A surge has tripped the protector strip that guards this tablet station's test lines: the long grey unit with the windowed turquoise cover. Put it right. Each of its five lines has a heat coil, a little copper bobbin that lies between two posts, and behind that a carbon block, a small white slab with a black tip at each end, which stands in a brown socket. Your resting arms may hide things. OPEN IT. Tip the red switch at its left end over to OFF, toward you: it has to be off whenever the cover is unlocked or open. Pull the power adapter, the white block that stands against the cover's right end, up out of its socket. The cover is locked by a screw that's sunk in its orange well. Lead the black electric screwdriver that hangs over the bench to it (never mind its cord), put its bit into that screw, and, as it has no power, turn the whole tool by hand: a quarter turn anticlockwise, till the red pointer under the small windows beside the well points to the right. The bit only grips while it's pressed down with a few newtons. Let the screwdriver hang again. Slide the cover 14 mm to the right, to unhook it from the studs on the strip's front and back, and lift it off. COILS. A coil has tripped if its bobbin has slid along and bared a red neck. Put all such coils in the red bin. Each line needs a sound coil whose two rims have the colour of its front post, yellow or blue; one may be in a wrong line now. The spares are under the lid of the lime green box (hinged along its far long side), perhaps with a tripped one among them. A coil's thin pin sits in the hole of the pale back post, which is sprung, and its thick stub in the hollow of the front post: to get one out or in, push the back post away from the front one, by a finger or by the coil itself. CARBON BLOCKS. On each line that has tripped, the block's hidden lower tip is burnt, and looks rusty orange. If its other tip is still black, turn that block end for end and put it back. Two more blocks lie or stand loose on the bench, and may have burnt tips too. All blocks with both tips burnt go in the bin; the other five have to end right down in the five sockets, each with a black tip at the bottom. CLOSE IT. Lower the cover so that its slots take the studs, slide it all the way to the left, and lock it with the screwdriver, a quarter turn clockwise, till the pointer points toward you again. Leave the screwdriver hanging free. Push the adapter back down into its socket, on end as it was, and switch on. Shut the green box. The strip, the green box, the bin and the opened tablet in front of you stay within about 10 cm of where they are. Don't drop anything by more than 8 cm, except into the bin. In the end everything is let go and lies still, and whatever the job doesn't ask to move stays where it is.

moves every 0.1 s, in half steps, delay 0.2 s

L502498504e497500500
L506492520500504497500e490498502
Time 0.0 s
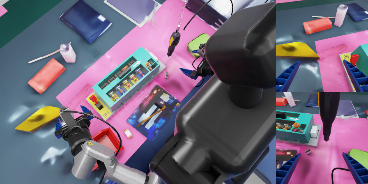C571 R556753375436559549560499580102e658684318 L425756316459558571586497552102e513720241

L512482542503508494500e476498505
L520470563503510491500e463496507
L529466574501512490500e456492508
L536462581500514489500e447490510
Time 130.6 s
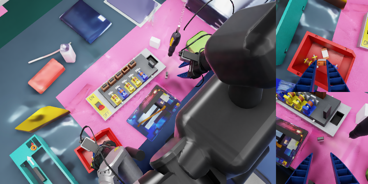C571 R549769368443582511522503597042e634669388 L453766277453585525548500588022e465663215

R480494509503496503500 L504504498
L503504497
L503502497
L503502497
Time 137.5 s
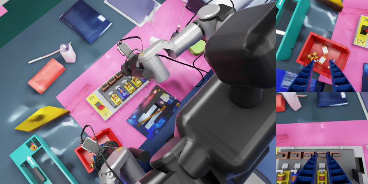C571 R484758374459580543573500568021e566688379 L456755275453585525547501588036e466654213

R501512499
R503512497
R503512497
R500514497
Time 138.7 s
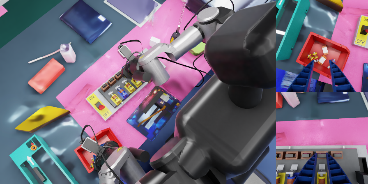C571 R484763374459580543573500568021e567690377 L456755275453585525547501588036e466654213

R500512497
R501514499
R501510499
R501510499
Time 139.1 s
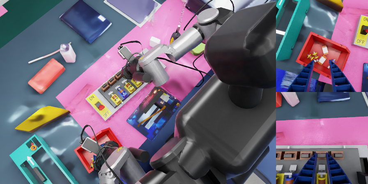C571 R484765374459580543573500568021e567691376 L456755275453585525547501588036e466654213

R500512497
R501514499
R501510499
R501506499
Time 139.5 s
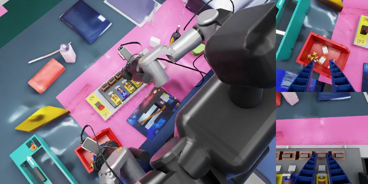C571 R484767374459580543573500568021e567692376 L456755275453585525547501588036e466654213

hold
hold
hold
hold
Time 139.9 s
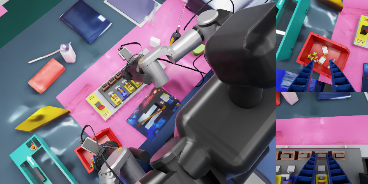C571 R484768374460580543573500568021e567692376 L456755275453585525547501588036e466654213

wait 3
R500500500500498500514
R500500500500498500509
R501500499500500500507
hold
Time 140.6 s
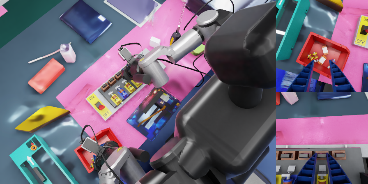C571 R484768373459581543573501568026e567692376 L456755275453585525547501588036e466654213

hold
hold
R503478497
R507456493
R491446483497500503500
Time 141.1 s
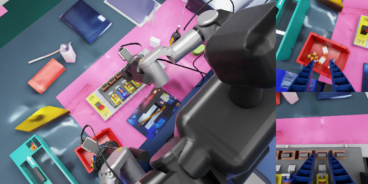C571 R485768373460581543573500568030e567692376 L456755275453585525547501588036e466654213

R478450474493500502500
R464478466487500505500
R451500459483500506500
R471508475490500502500
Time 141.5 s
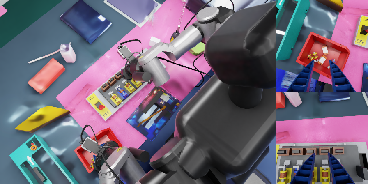C571 R483760369459582540574503568030e565690377 L456755275453585525547501588036e466654213

R488500492
R497498500
hold
hold
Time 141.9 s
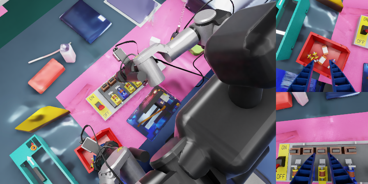C571 R479760365458584536574508567030e563690374 L456755275453585525547501588036e466654213

hold
R494510503
R492522503
R494526503
R500518500
R500514500
R499514501
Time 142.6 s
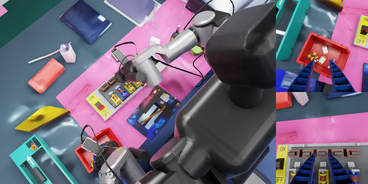C571 R477763366458583536573509567030e562691373 L456755275453585525547501588036e466654213

R499514501
R499512501
R500512500
R500514500
